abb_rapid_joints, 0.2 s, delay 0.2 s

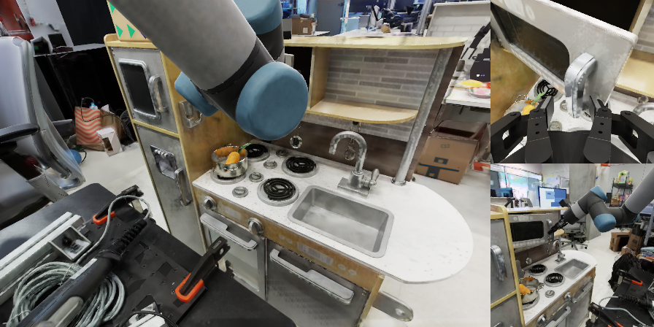R joints -203 -62 114 -180 -54 -37, 701 3 390, 69 34 -64, 45 -89 1, 43. Camera 195 -331 571, 63 55 -54, 63 -78 -5
MoveAbsJ [-203.2,-62.2,114.0,-179.8,-54.2,-37.3], vmax, fine, tool0;
g_MoveTo 43.3;

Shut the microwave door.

MoveAbsJ [-203.7,-59.5,108.5,-174.2,-52.2,-40.8], vmax, fine, tool0;
g_MoveTo 43.5;
